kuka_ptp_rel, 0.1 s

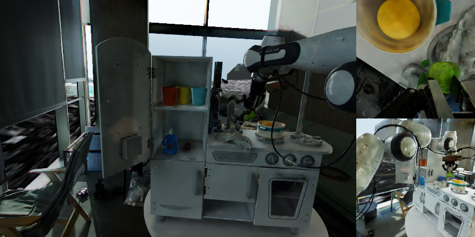R joints -15 31 -5 -60 4 111 -31, 753 -246 136, 31 -6 -95, -16 98 -12, 26. Camera 27 482 313, 88 -42 -22, -43 -90 3

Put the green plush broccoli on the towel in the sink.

PTP_REL {A1 0.91, A2 0.12, A3 -0.12, A4 -0.73, A5 -0.10, A6 1.83, A7 3.90}
GRIP(0.0)
